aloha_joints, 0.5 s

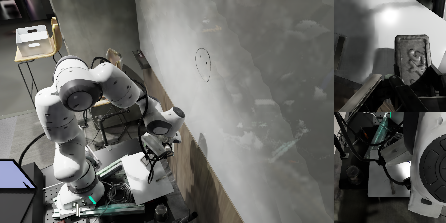R joints -8 3 11 -146 9 126 -34, 340 49 130, -40 13 -91, -43 85 31, 45. Camera 153 -658 1107, 28 69 -67, 93 -38 0
[-0.141, 0.058, 0.185, -2.548, 0.165, 2.191, -0.591, 0.51]

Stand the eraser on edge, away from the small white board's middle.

[-0.144, -0.110, 0.166, -2.733, 0.499, 2.319, -1.222, 0.05]
